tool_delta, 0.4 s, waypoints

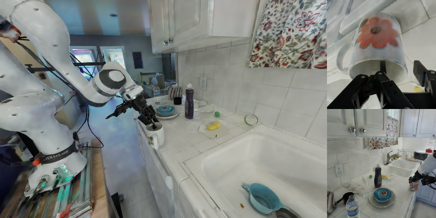R -60 285 486, 52 84 -13, 20 2 98, 46. Camera 376, -3 38 92, 100 7 0

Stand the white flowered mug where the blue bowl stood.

R497507504497500499499
